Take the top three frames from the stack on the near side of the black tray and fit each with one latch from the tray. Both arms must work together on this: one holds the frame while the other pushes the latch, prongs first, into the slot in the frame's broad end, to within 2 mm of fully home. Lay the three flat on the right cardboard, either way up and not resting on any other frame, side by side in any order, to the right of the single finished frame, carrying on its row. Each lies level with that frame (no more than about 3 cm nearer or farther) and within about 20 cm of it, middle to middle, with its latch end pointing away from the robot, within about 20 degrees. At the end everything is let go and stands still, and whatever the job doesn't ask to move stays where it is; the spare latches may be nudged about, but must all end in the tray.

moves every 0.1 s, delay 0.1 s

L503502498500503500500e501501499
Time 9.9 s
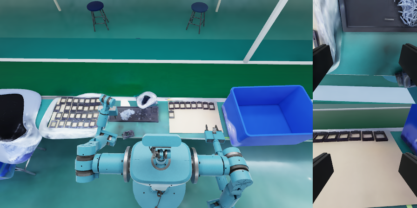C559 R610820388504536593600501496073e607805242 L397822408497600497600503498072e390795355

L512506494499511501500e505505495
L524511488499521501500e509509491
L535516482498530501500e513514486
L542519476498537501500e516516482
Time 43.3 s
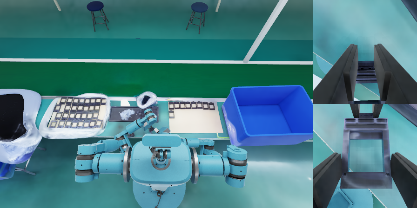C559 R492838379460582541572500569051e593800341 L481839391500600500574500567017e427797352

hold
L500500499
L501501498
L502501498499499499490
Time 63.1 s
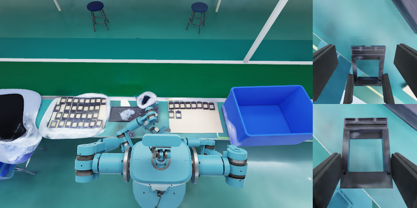C559 R493838380460582541572500569051e594800341 L483828391500600500572500569061e428792358

L500493503500548499500e475481527
L496500502501552501500
L498499502501552501500
L498499501500553501500
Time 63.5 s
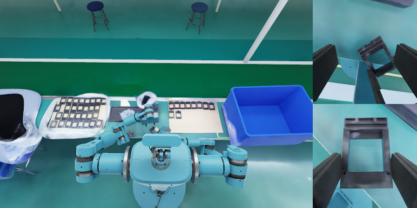C559 R493838380460582541572500569051e594800341 L483824391501600499600499508061e422784367

L498500502500553500500e492491508
L498500502501553500500e496496504
L500500499500552500500
L499500500500552500500
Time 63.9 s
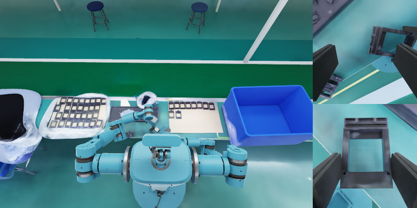C559 R493838380460582541572500569051e594800341 L482824391500600499572499431061e417779372

L499499502501553500500e495493506
L498500502501553501500e499497502
L501500499500552500500
L500500500500552500500
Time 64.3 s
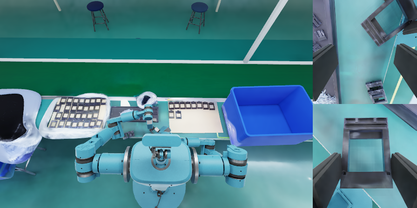C559 R493838380460582541572500569051e594800341 L482823392500600500498500400061e415775375

L499500501500553500500e501502498
L500500500500529500500e503505497
L500500499500504500500
hold
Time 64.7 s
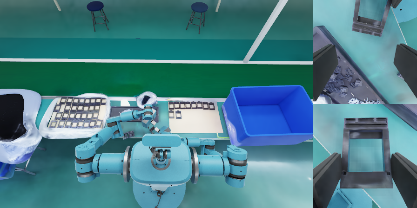C559 R493838380460582541572500569051e594800341 L481823392500600500444500417061e414774376

hold
hold
L500501503e500500500
L498504512500502500500e499501499
L494508524500503499500e497502499
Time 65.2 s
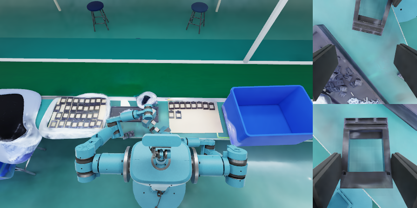C559 R493838380460582541572500569051e594800341 L481824394499600500444500417061e414775376

L490512532501503499500e495504498
L484515538501504499500e495505497
L479518540500506499500e494505497
L474521539500506500500e495505497
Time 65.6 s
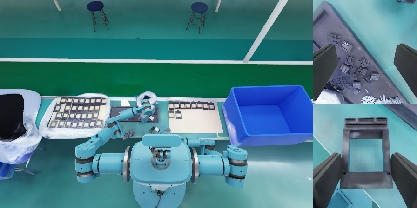C559 R493838380460582541572500569051e594800341 L476829408501600501438502422061e412776375

L471522536500505501500e495505497
L470522530499505501500e496504497
L472520523499505501500e496504497
L478516516499504501500e497503498
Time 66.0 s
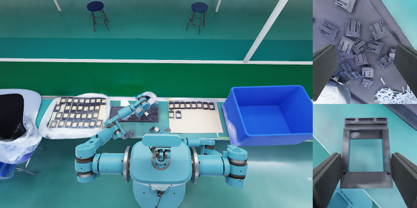C559 R493838380460582541572500569051e594800341 L465838423500600501431501428061e410778374

L487509509e499502499
L495503503e499501499
hold
hold
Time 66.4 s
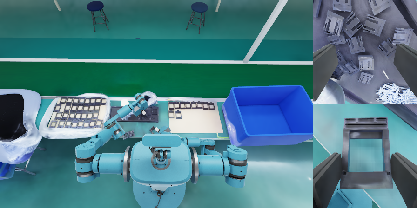C559 R493838380460582541572500569051e594800341 L460841427500600500429500430061e409779373

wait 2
L500501500500501500462
L499502500500501500462
L499503500500500500474
L499503500500500500490
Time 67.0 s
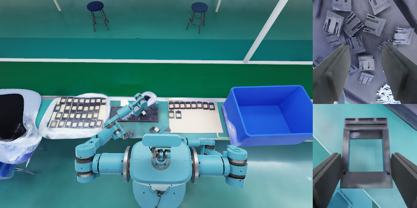C559 R493838380460582541572500569051e594800341 L460842427500600500428500430030e409779373

L499502500
L499502500
L500502500
L500502501
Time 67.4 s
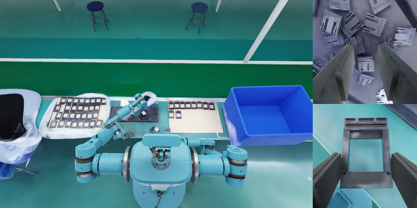C559 R493838380460582541572500569051e594800341 L460843427500600500429500430024e409779373

L501502501
L501502500
L501502500
L501502500
